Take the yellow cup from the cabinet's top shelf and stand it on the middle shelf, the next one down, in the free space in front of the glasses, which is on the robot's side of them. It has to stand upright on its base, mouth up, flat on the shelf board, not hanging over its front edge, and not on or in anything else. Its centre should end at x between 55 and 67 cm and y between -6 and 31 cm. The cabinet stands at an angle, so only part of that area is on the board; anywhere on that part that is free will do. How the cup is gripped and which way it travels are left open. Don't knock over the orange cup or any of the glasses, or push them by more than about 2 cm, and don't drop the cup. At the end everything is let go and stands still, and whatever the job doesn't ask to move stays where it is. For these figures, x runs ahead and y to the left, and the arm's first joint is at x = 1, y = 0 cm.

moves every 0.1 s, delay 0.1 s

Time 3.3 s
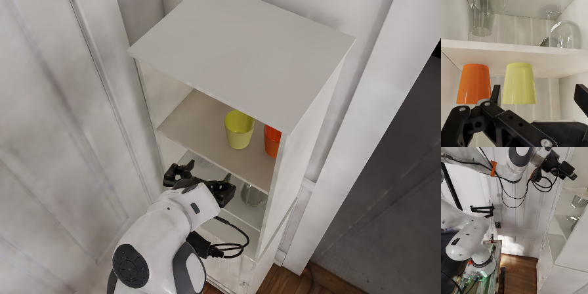C557 R495695364537550578409502542088e464680200

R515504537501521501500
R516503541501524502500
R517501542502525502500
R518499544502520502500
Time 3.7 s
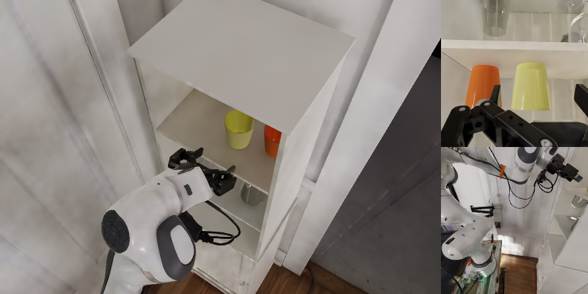C557 R499697373553550568420503560088e458679211

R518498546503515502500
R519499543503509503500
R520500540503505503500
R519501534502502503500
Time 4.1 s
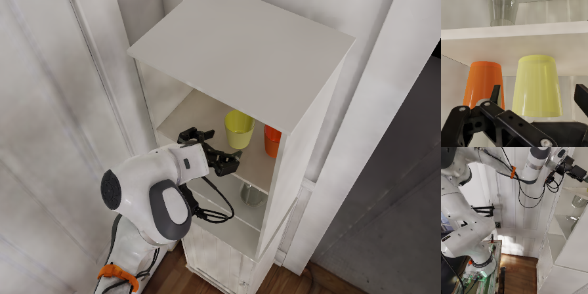C557 R507697386562549561428503570088e458677227

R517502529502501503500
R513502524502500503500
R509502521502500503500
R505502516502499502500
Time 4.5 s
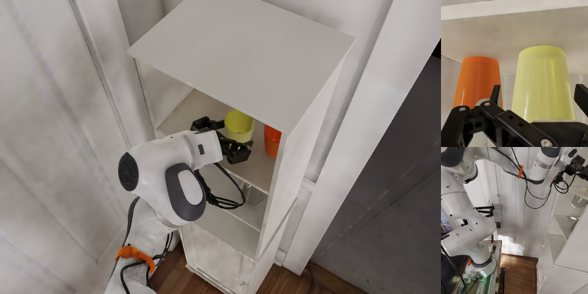C557 R512698392562550561429502570088e463675234

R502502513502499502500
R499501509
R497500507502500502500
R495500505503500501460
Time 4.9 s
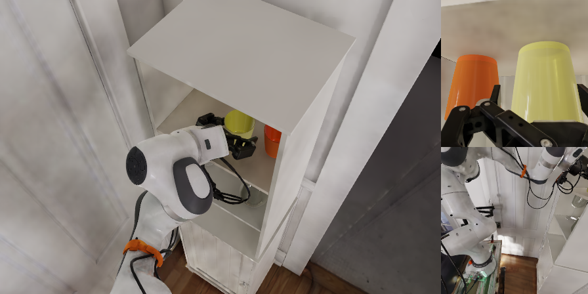C557 R514698394561551561429502570088e465675236

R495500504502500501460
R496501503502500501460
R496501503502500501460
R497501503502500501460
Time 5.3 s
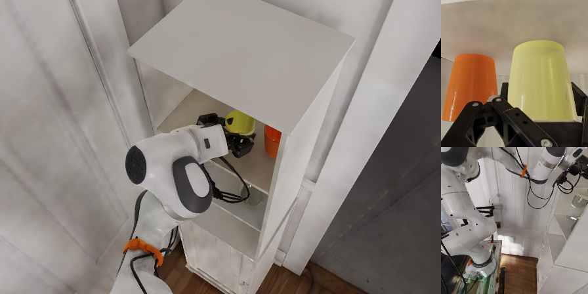C557 R513698394561550561429501570071e465674236

R498501502501500501460
R498501502501499501460
R499501502
R499501502
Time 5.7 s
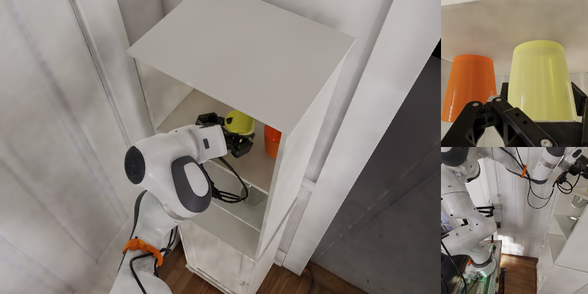C557 R513698395561550561429500570071e465674237

R499501501
hold
R500497500
R500493500
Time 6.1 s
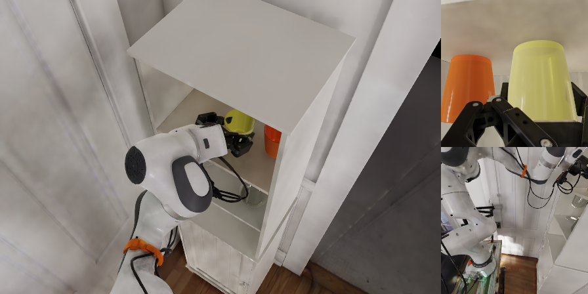C557 R512698395560550562428500570071e465674237

R500486499
R500480499
R501482498
R501488497
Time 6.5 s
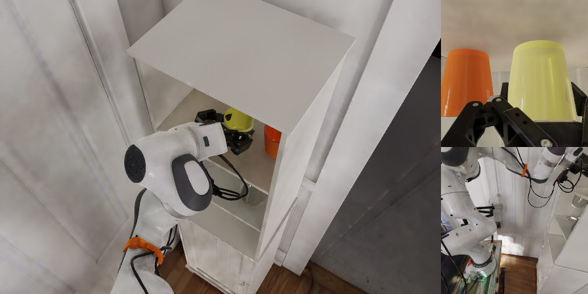C557 R512694396560549564428498569071e466674237

R501494495
R501497495497501500490
R501497494497501500490
R501497494497501500490
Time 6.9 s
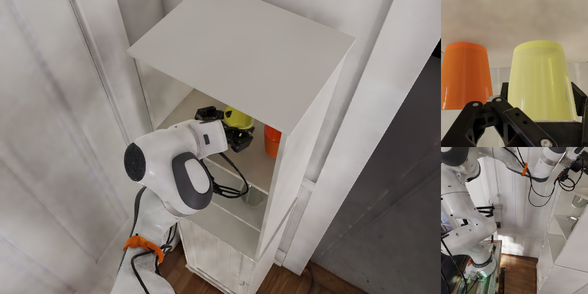C557 R512694396560549563428498570071e466674237

R500497495
R500498496
R500499497
R500500498
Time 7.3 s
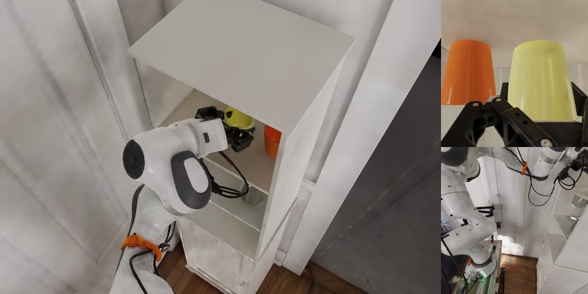C557 R512693395560550562429499570071e466674237

hold
hold
hold
R491500491
R483499483
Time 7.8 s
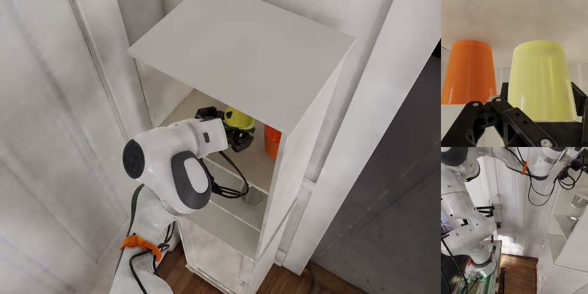C557 R512693395560551562428499570071e466674235

R474499472
R469498464
R470498461500502497490
R471498458500502497490
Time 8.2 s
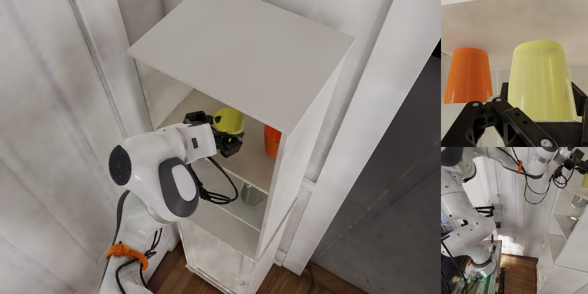C557 R503692388558552563427499569071e462675229

R472499458501501497490
R475500461
R475505461501499498490
R474509462501498498490
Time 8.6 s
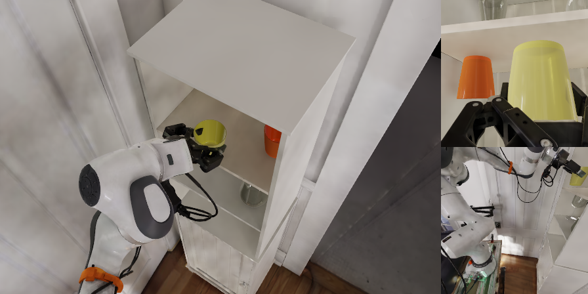C557 R491691377558551564426499568071e456678218

R481510469
R483520474500498498490
R484529478500497498490
R490526485
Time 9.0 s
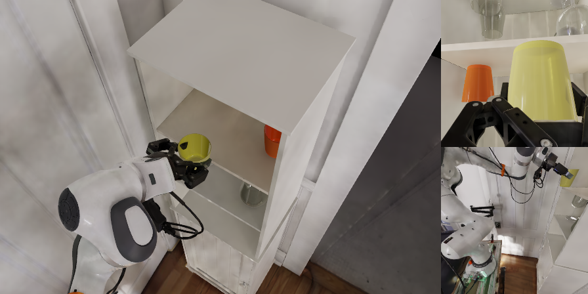C557 R484696370556552564424501565071e453681210

R492531492502497499490
R494536498503496499490
R494540502503495500490
R493546504504495500490
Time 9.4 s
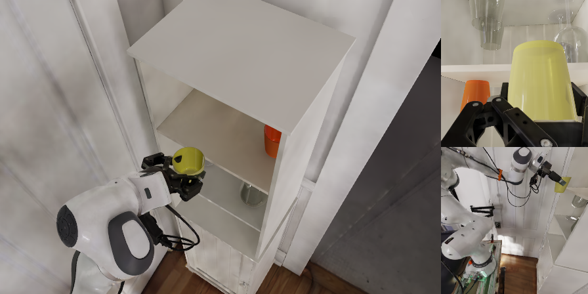C557 R482704368554553566422502562071e452682207

R492548505504495500490
R491550505504495499490
R495536504504496498490
R497535506504497498490
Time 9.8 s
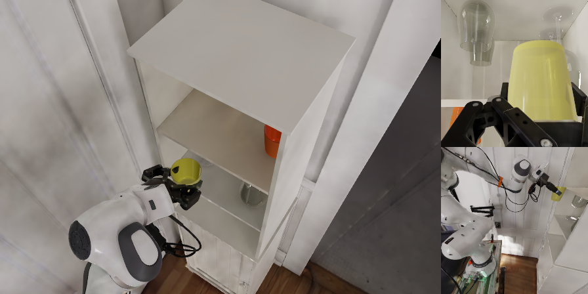C557 R478719370549554569418501558071e451683207

R499536508504497498490
R499541510504497498490
R503545515504498498490
R506547519504498499490
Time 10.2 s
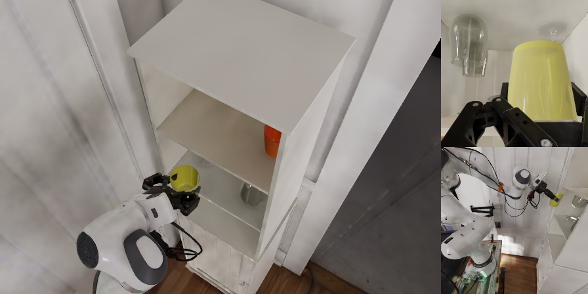C557 R477729371547553571416501555071e449684210

R507542520503499499490
R512539525
R515536529
R514530528
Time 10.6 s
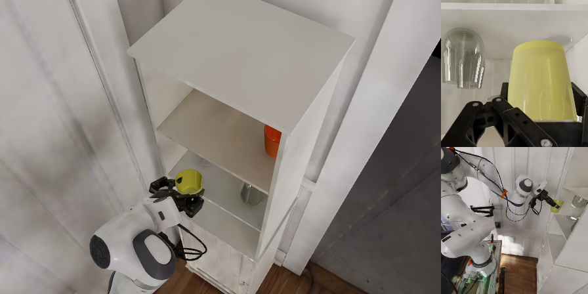C557 R480741377548551571416502555071e444685219

R517526533
R519522537503498501490
R516517534502498501490
R518518535502498502490
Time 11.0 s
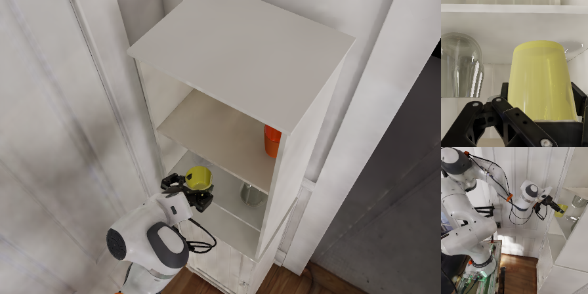C557 R487747385549550571417502555071e441686230

R516517534502498502490
R511515529502498502490
R508517525502498502490
R505518521501498502490
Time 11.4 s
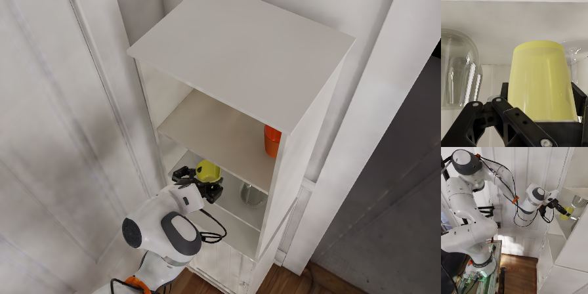C557 R493751392549550572417502555071e440688241

R503519519501498502490
R502516514502498502490
R500515511502498502490
R499514508
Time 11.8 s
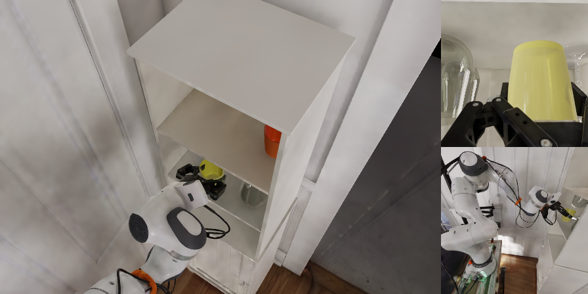C557 R494755395548551572416502555071e440689246

R498515507
R498515507
R499513506
R500513506
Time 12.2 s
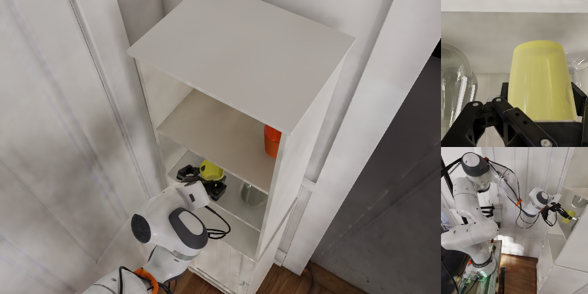C557 R494758396547551572416502554071e440690248

R500513505
R500512505
R499510504
R499508504
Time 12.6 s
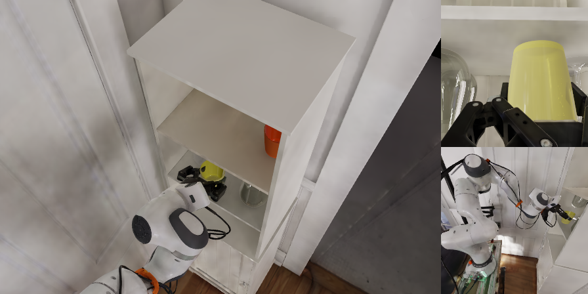C557 R494759396548551572416502554071e439691249

R499507504
R499507504
R499507504
R500506503
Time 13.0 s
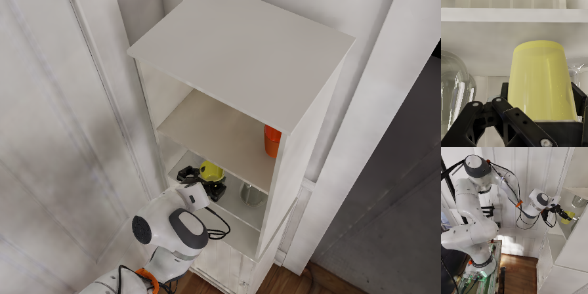C557 R494760397547550573416501554071e438692249

R501504502
R500504500
R500504499
R499505499
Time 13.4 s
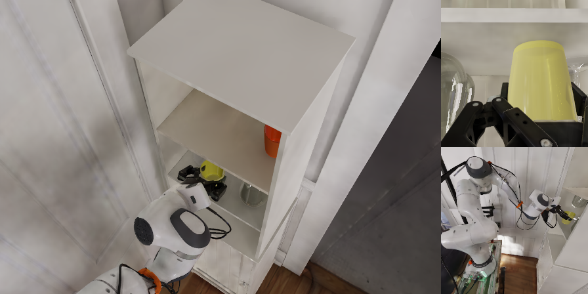C557 R494760397547549573416500554071e437693250

R499504499
R499504499
R499504499
R499502499499501501518
R500500500499501501518
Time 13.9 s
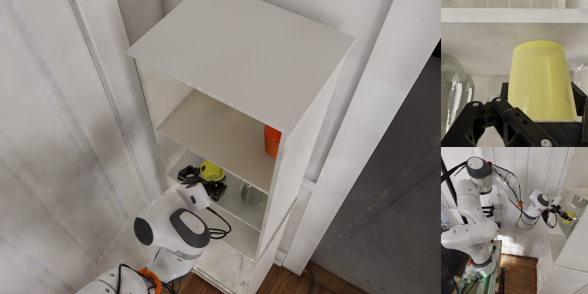C557 R494760397547549573416500554074e437693250

R496500495499500501518
R494500490499500501511
R489494480
R484491471
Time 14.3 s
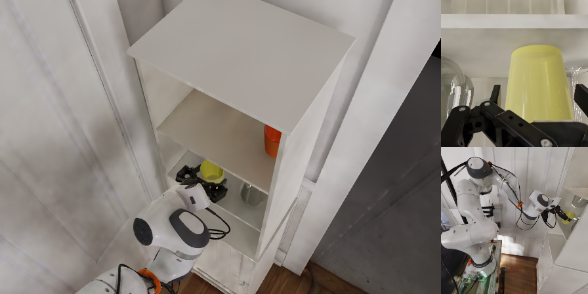C557 R492761396546550574415500553088e437692247

R479485462
R478484456
R483487461
R487489463
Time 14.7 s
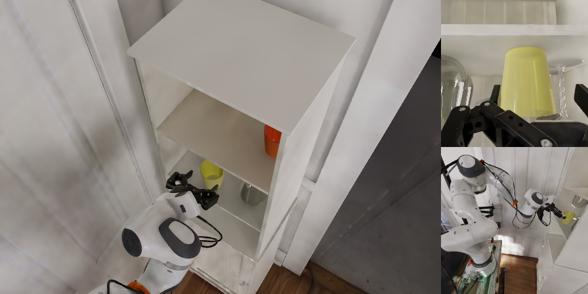C557 R484757387545549575414499552088e436691237

R491490466499503500500
R494491469499503500500
R495492472499503500500
R498495477499503500500
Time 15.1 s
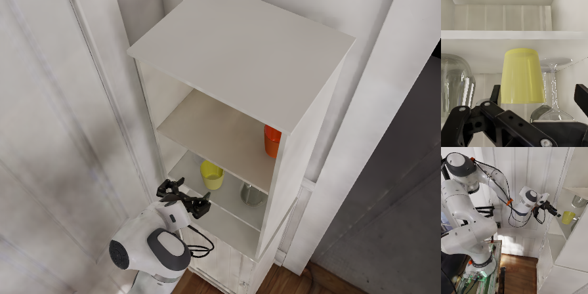C557 R480754381545549575414500552088e436690229

R500496479499503500500
R501496481499503500500
R501496481498503500500
R501496481498503501500
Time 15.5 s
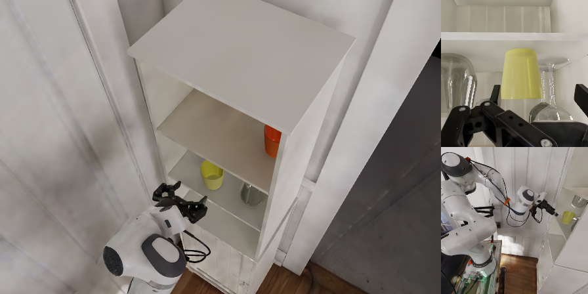C557 R479753378545549575414500552088e436690224

R500497481498503501500
R500497482498503501500
R501499484498502500500
R503500486
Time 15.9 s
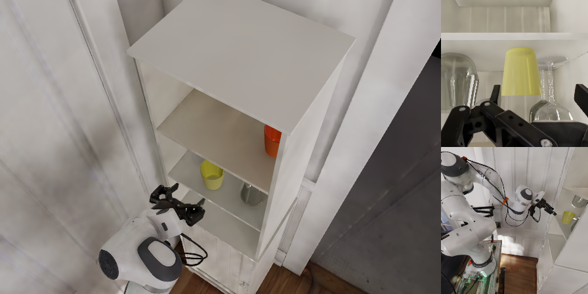C557 R477752376545549575415499552088e437690221

R505500488498502500500
R506500489498503500500
R505500489498502501500
R505501489498502501500
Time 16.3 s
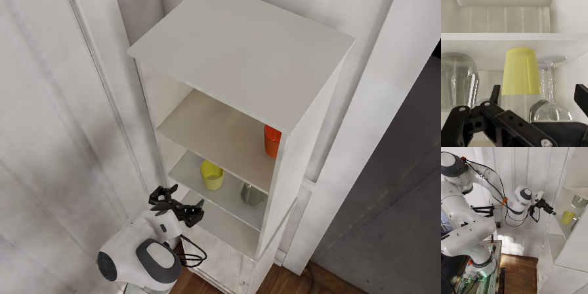C557 R478752375546549574415499553088e437690220

R503501491
R502501494
R501501497
hold
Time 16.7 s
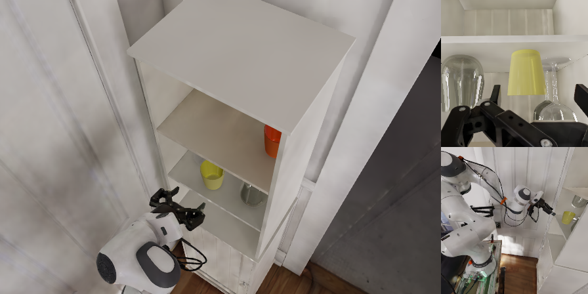C557 R478752373547550573416499554088e437690218

hold
hold
hold
hold
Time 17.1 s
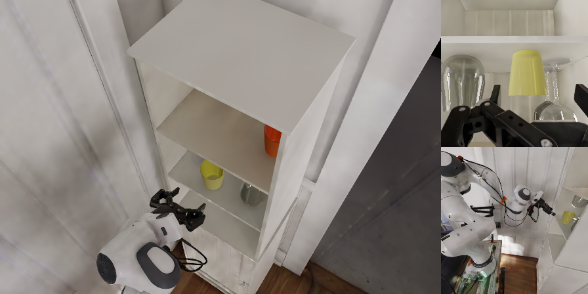C557 R478752373547550573416500554088e438690218

hold
hold
hold
hold
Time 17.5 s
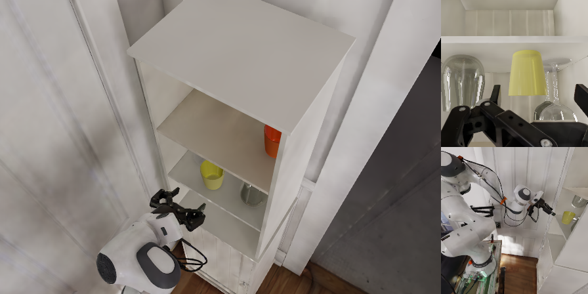C557 R478752373547550573416500554088e438690218

hold
hold
hold
hold
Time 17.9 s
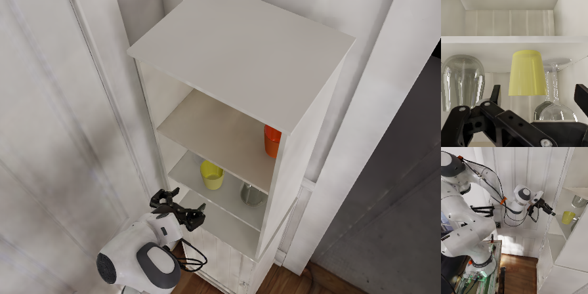C557 R478752373547550573416500554088e438689218

hold
hold
hold
hold
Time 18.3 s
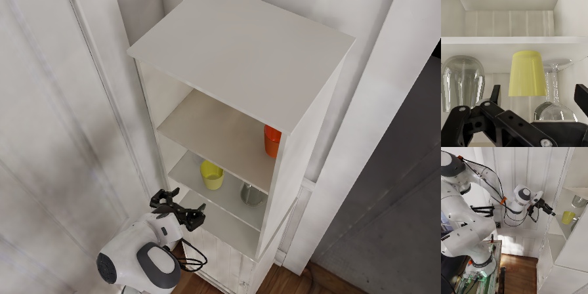C557 R478752373547550573416500554088e438689218

done
